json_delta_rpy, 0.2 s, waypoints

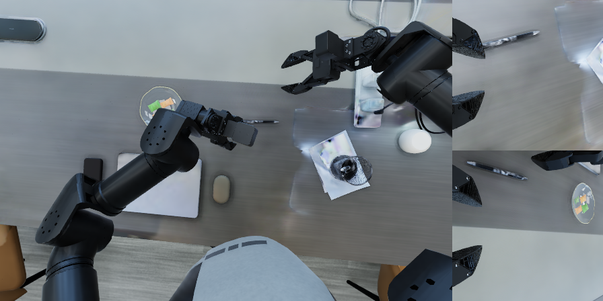R 441 -297 82, 23 62 -75, 94 -35 0, 59. L 321 -99 59, -27 -30 -92, -76 65 1, 48. Camera 290 -98 787, 0 7 -100, -35 -94 -6

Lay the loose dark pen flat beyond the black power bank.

{"right": {"position": {"x": 0.2, "y": 0.6, "z": 0.4}, "rotation": {"roll": -0.1, "pitch": 0.1, "yaw": 0.0}, "grip": 0.65}, "left": {"position": {"x": 28.2, "y": -27.9, "z": 3.8}, "rotation": {"roll": -0.4, "pitch": -0.1, "yaw": 15.2}, "grip": 0.43}}
